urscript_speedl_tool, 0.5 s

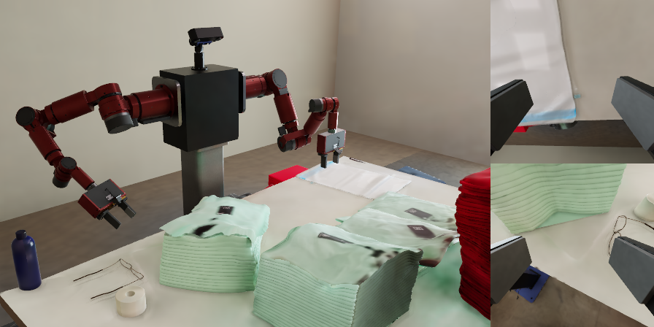R -421 737 1463, 73 62 -28, -36 0 -93, 78. L 388 731 2017, 0 100 1, -73 1 -68, 78. Camera 858, 0 34 94, 100 0 0

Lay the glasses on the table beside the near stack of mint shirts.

speedl(in_tool([0.063, 0.034, 0.021, 0.17, -0.24, 0.06]), a=5) # right
rq_move(2) # right
speedl(in_tool([0.000, 0.000, 0.000, 0.00, 0.00, 0.00]), a=5) # left
rq_move(2) # left
